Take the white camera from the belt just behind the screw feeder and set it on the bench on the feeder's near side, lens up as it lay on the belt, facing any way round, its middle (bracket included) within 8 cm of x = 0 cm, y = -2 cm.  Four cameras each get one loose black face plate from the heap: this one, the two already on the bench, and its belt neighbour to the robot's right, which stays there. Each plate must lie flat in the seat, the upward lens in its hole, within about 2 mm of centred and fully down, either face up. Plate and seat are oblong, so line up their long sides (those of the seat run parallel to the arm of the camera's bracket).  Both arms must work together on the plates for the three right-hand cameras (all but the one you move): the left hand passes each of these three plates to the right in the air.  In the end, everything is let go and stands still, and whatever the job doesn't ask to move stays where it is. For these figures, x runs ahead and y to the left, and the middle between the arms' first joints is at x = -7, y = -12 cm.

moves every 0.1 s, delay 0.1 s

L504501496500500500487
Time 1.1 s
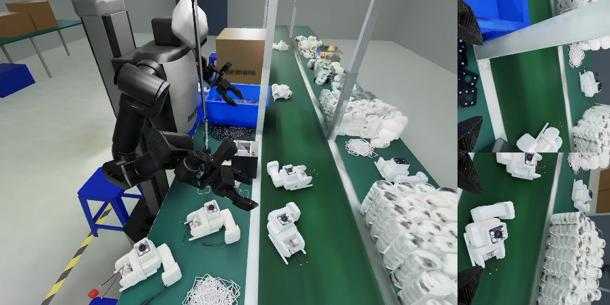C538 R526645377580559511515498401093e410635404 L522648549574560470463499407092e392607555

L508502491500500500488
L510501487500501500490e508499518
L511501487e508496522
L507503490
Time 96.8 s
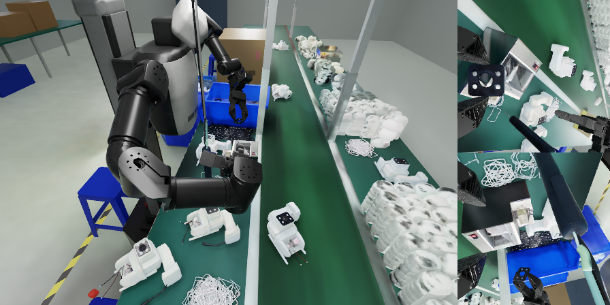C538 R508647432497549587527417548064e448593347 L515650505505549413412462473044e463560604

R503496506504501502500 L500496492496499501500
R504495506504501502500 L499496492496500501500
R505494509505501503500 L499495489495500501500
R505494512506501504500 L500494487494499502500
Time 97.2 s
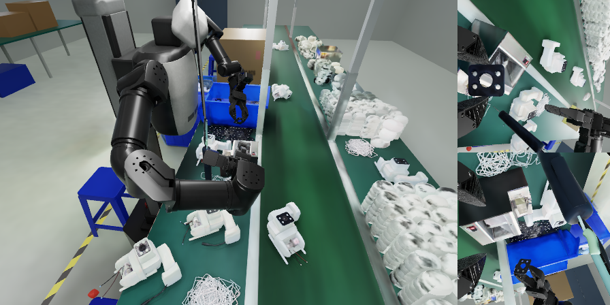C538 R510646436497543590532415542064e450596349 L515647501505543410412459476044e464562604

R505494511506501503500 L500494487494499502500
R505494511505501503500 L499494487493500502500
R504495508504501502500 L499496490495500502500
R504496508504500502500 L500497490496499501500
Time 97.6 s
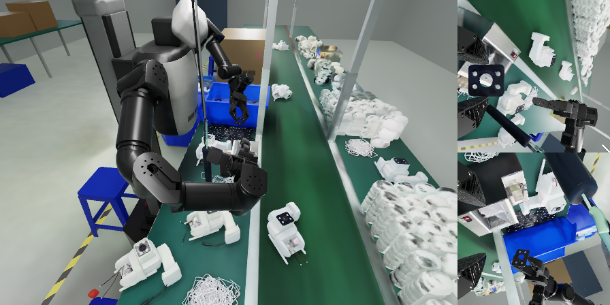C538 R512643440497536593537414534064e452599351 L516644495505535406413455479044e466566604

R505495510505500503500 L500495488495499501500
R505494512506501504500 L499495486494500502500
R505494512506501504500 L499495486494500502500
R505495512506501503500 L500495486494500502500
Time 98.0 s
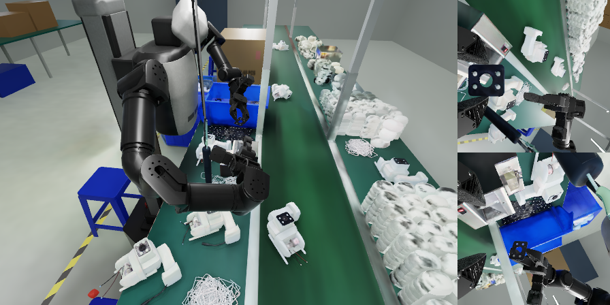C538 R514642445496528596541413527064e455602353 L516642490505528404414452481044e467570603

R504495509504500502500 L499496489495500502500
R503495510504500503500 L500497489495500502500
R503495512505501503500 L500497487494500502500
R503496513506501504500 L500496486494500502500
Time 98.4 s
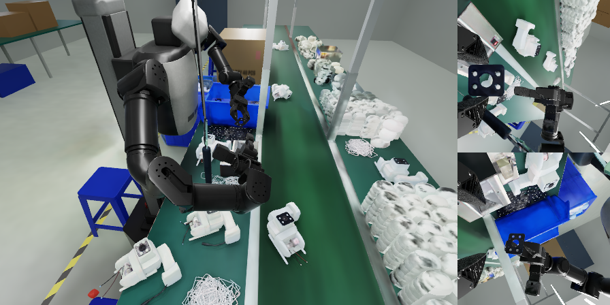C538 R515640449496521598545413521064e457605355 L516640485504521402415449485044e469574602

R503496512506500504500 L499497487494500502500
R502497512505500503500 L500497488495499501500
R503496510504500502500 L499498489496499501500
R502497507503500502500 L499498493497500501500
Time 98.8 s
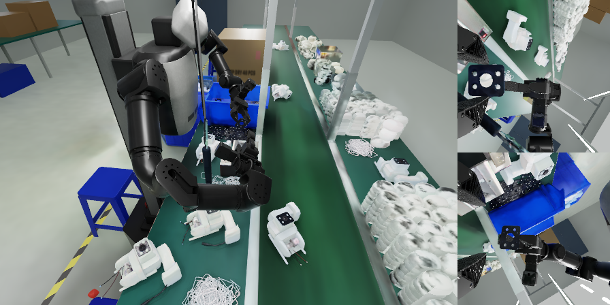C538 R516638454496513599550414514064e459608358 L516638480505514401416447489044e470580601

R501498507502500502500 L500500494497500502500
R501497507503500501500 L500500493497500501500
R500497508503500501500 L499500492497500501500
R499499507503500502500 L499500493497500501500
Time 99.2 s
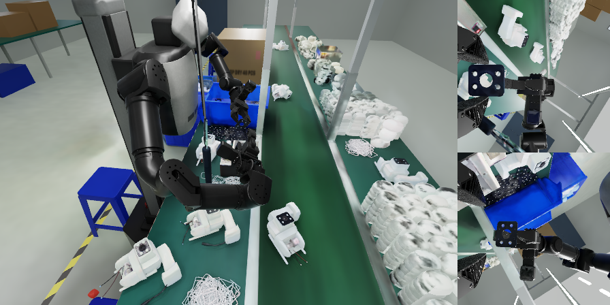C538 R517638457496510599552415510064e460610360 L517637477504510401417445491044e471583600

R499499506 L499500494497500501500
R500499505502500501500 L499500495
R500498505502500501500 L500500495498500501500
R500498505502500502500 L500500495498500501500
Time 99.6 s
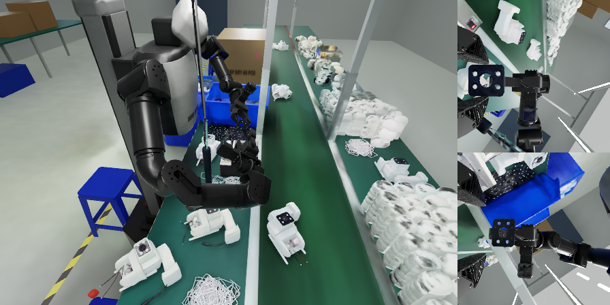C538 R517638460496507600554416508064e460611362 L517637475504507400417445493044e472586599

R500498505502500501500 L499500495498500501500
R500499505502500501500 L499500496498500501500
R500499505 L500500496497500501500
R500499504502500501500 L500500495e497510498
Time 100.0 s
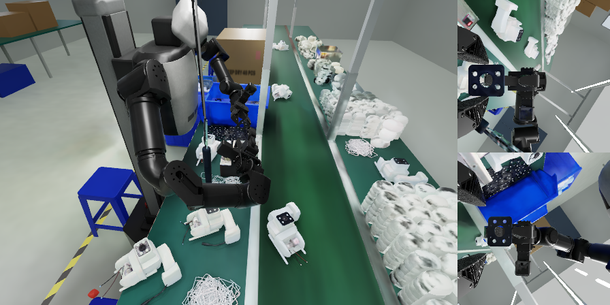C538 R517637462496504600555417506064e461612363 L517637473504504400417444495044e473588598

R499499505503500501500 L499500495498500501500
R499499505503500502500 L500499496
R500499505 L500499496498500501500
R500498504 L500499496
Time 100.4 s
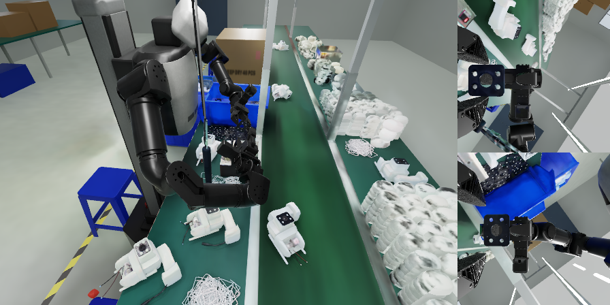C538 R517637464496501600557418503064e461614364 L517637471504501400418443496044e472591597

R500499502 L500500498
hold
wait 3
R499499506
R498499511501500500500
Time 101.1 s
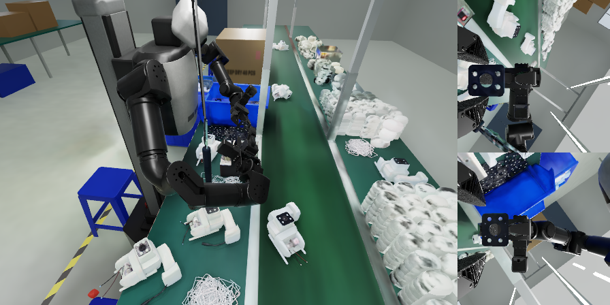C538 R517637465496501600557418503064e461614365 L516637471504500400418442497044e472592597

R498498513
R499498510
R499498508
R499499506
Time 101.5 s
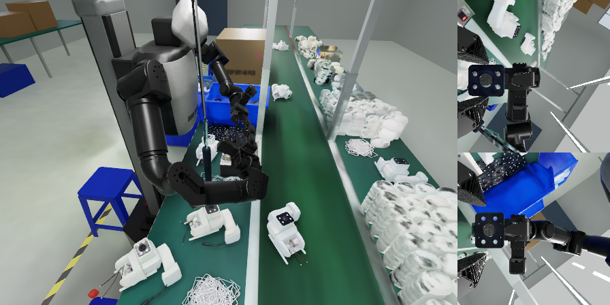C538 R516637469496500600557418502064e461615366 L516637471504500400418442497044e472592597

R499499506
R500498505
R500498505
R500499505
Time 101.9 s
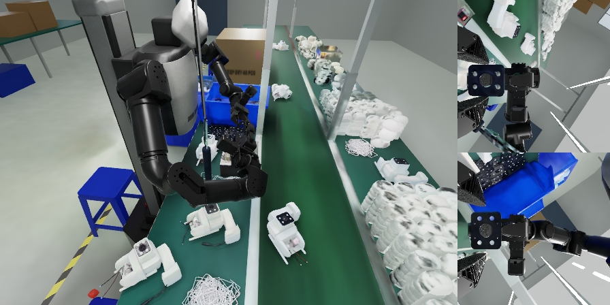C538 R516637471496500600557418502064e461616367 L516637471504500400418442497044e472592597

R500499504
R500499502
hold
hold
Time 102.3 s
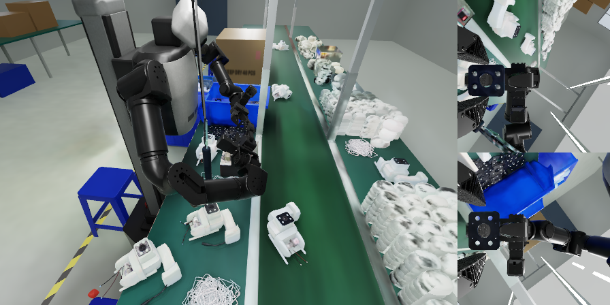C538 R516637473496500600557418502064e461616367 L516637471504500400418442497044e472592597

R501499500500500501482
R501499500500500501482
R500499500500500500486
R500499500500500500494
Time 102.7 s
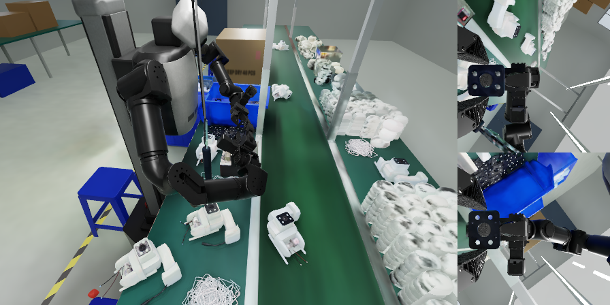C538 R516637473496500600558418502053e461616367 L517637471504500400418442497044e472592597

R500499500500500500494
R500500500500500500494
R500499500500500500504
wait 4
R500500498 L500500501500500500514
R500500497 L500500502500500500509
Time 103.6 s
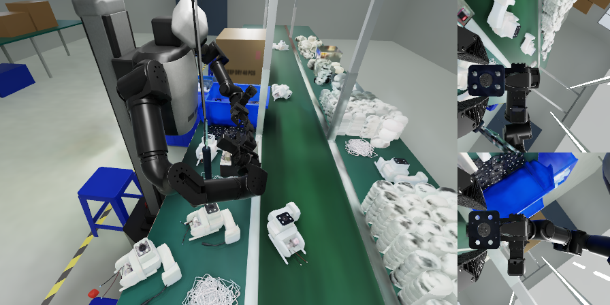C538 R516637473496500600558418502053e461616367 L517637471504500400418442497045e472592597

R500501491 L500501505500500500506
R501503486499500499500 L499502509501500500500
R502503484498501498500 L499503510
R502502484497501498500 L499503510502500499500
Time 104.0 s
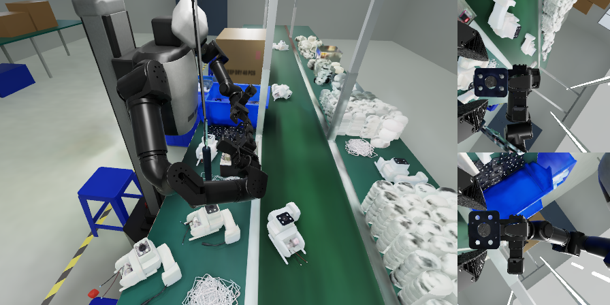C538 R516636469496500600557418503053e460615366 L516637473504501400418443497053e472590598

R500503484496500498500 L499503509503500499500
R499503485496500497500 L498503509503500499500
R500501485496500497500 L498503508504500498500
R499502485496500497500 L498504509504500498500
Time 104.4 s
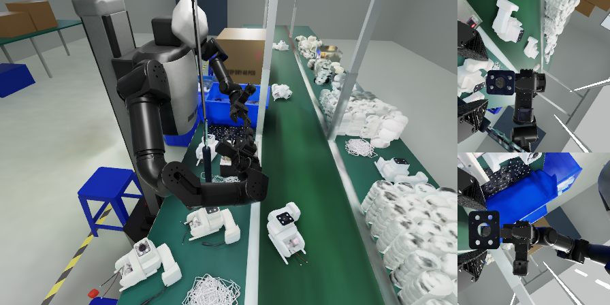C538 R515637463496505600554416507053e459612362 L516638476504504400417444494053e471587599

R499502485496500496500 L498503509504500499500
R499502485496500496500 L499503509504500499500
R499502486497500497500 L498503507503500499500
R498503486496500497500 L499503507504500498500
